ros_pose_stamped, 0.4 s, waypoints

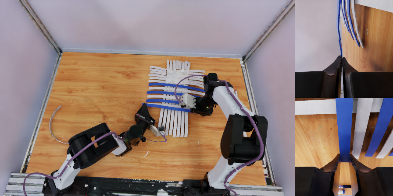R 344 -323 28, -4 16 -99, 99 -10 -5, 14. L 367 -29 47, 89 -44 -15, -15 4 -99, 1. Camera 49 -48 855, 41 1 -91, 2 -100 0
right_pose: {position: {x: 0.3440, y: -0.3227, z: 0.0280}, orientation: {x: -0.741, y: -0.667, z: -0.038, w: 0.071}}
right_gripper: {position: 0.0143}
left_pose: {position: {x: 0.3669, y: -0.0292, z: 0.0472}, orientation: {x: -0.410, y: 0.639, z: -0.558, w: 0.336}}
left_gripper: {position: 0.0011}

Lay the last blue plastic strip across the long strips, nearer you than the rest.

right_pose: {position: {x: 0.3411, y: -0.3224, z: 0.0266}, orientation: {x: -0.740, y: -0.668, z: -0.024, w: 0.077}}
right_gripper: {position: 0.0000}
left_pose: {position: {x: 0.3680, y: -0.0276, z: 0.0467}, orientation: {x: -0.411, y: 0.639, z: -0.556, w: 0.338}}
left_gripper: {position: 0.0000}
